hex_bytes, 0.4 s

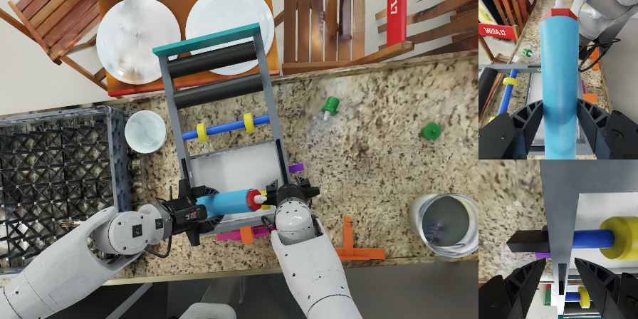R 12 1001 -53, -7 91 40, -98 0 -19, 50. L -152 860 -109, 58 80 12, 20 0 -98, 52. Camera 1101, -12 99 0, 99 12 0

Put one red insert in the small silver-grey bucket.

6B57A070E748974A1F4AA804804802800800800E18
